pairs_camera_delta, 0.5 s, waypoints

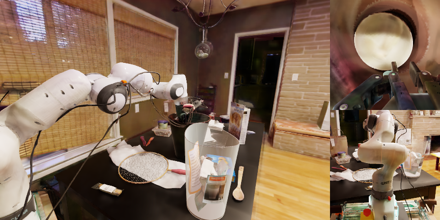R 118 116 1048, 12 93 35, -70 33 -63, 25. Camera 553, 0 -98 -22

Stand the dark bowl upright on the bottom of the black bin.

position x=-11 y=-95 z=-36 rotation rx=+2.9 ry=+0.7 rz=-3.3 grip=+21
